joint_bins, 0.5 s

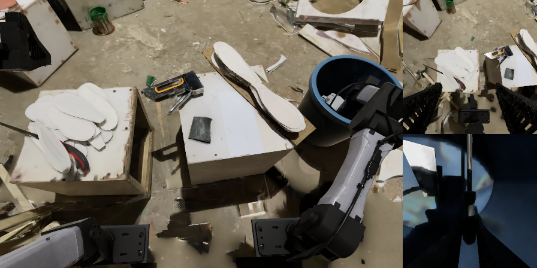R joints -39 178 133 -30 10 -72, 418 -609 -234, 9 -30 -95, 50 -81 31, 24. L joints 13 76 98 -84 7 10, 274 274 307, 47 -1 -88, 1 -100 1, 94. Camera 43 7 545, 39 -3 -92, -4 -100 2

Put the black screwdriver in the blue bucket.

128 128 127 129 128 128 47 128 128 128 128 128 128 255
